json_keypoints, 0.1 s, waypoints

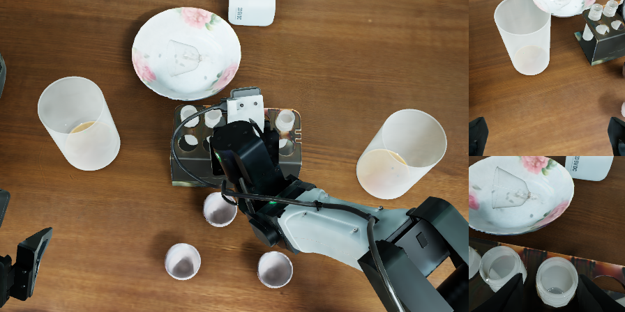R 376 -28 98, 84 15 -52, 18 -98 0, 38. L 164 247 234, 72 -26 -64, -33 -94 0, 87. Camera 4 3 856, 38 -4 -92, 1 -100 4
{"right": {"points": [274.7, -46.4, 160.3, 370.7, 0.2, 98.3, 380.8, -56.6, 98.2]}, "left": {"points": [77.2, 277.3, 311.6, 146.2, 196.4, 234.7, 181.5, 297.1, 234.3]}}

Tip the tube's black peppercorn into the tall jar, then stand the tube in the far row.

{"right": {"points": [276.4, -43.3, 177.5, 373.1, 1.3, 115.1, 382.4, -55.2, 115.5]}, "left": {"points": [77.5, 277.3, 311.3, 147.1, 196.1, 234.7, 182.5, 297.8, 234.8]}}
